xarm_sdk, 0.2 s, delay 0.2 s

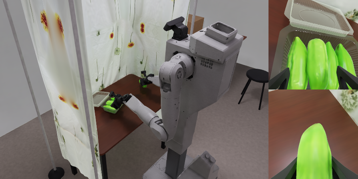R 610 -264 70, 69 -28 -67, -38 -92 -2, 46. L 567 167 96, 81 1 -58, 25 -91 33, 72. Base. Head 0 60. Camera -634 1220 1317, 56 -61 -56, -74 -67 0
right.set_servo_cartesian([610.1, -263.5, 70.4, -178.5, -48.2, -23.8])
right.set_gripper_position(433)
left.set_servo_cartesian([567.1, 167.2, 95.9, 150.9, -48.1, 37.7])
left.set_gripper_position(680)
base.move(0.0, 0.0, 0.0)
head.move(0.0, 60.5)

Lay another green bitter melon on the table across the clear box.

right.set_servo_cartesian([610.3, -281.1, 69.7, -179.2, -47.9, -25.0])
right.set_gripper_position(283)
left.set_servo_cartesian([568.4, 165.6, 94.6, 150.3, -47.9, 38.4])
left.set_gripper_position(682)
